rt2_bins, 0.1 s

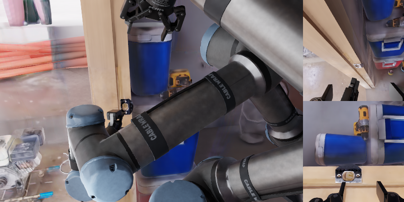R 373 237 78, 82 -57 -2, -3 0 -100, 51. L 297 182 349, 62 4 -78, -27 -93 -26, 88. Camera -346 474 455, 84 -40 -38, -44 -90 -2

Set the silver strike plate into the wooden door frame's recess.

1 128 128 128 128 128 128 108 128 128 128 128 128 128 0
